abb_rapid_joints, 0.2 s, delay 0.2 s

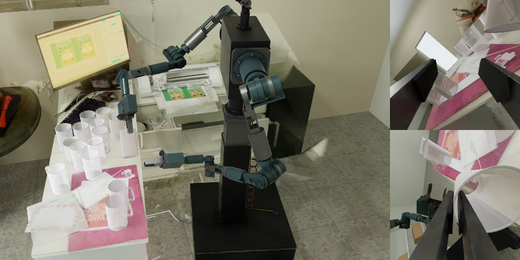R joints -41 101 61 -43 60 77 -5, 574 107 183, -11 72 -68, 42 -59 -69, 5. L joints -71 -76 143 -90 111 67 -68, 490 263 112, 99 12 5, 11 -66 -75, 58. Torso joints 140. Base. Camera 360 1636 1222, -5 -82 -56, -100 6 0
T_ROB_R: MoveAbsJ [-41.0,101.0,60.6,-43.0,60.3,76.6,-4.6], vmax, fine, tool0;
T_ROB_R: g_MoveTo 4.7;
T_ROB_L: MoveAbsJ [-71.3,-75.6,142.6,-89.8,110.9,66.6,-67.9], vmax, fine, tool0;
T_ROB_L: g_MoveTo 57.9;
Set_torso [140.0];
Set_base [0.0,0.0,0.0];

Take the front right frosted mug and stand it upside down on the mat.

T_ROB_R: MoveAbsJ [-46.1,101.3,63.4,-45.1,63.4,71.8,-2.9], vmax, fine, tool0;
T_ROB_R: g_MoveTo 0.0;
T_ROB_L: MoveAbsJ [-70.9,-75.1,144.0,-92.0,110.9,63.9,-58.3], vmax, fine, tool0;
T_ROB_L: g_MoveTo 58.1;
